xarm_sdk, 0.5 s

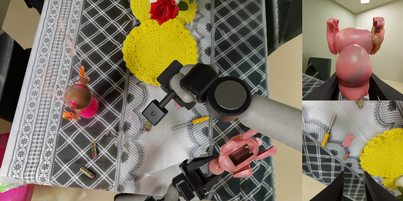R 541 -29 227, 12 -9 -99, 77 64 4, 27. L 353 -120 171, 38 -80 46, -90 -43 -1, 36. Base. Camera 359 96 804, 28 -8 -96, -12 -99 5
right.set_servo_cartesian([540.9, -29.1, 226.7, 177.9, 8.8, 129.2])
right.set_gripper_position(255)
left.set_servo_cartesian([353.2, -119.6, 171.0, -0.7, -62.4, 116.4])
left.set_gripper_position(341)
base.move(0.0, 0.0, 0.0)

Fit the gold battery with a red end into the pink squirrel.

right.set_servo_cartesian([510.3, 19.7, 236.0, 179.9, 12.3, 141.2])
right.set_gripper_position(263)
left.set_servo_cartesian([352.0, -120.7, 169.4, -0.3, -62.5, 116.1])
left.set_gripper_position(0)
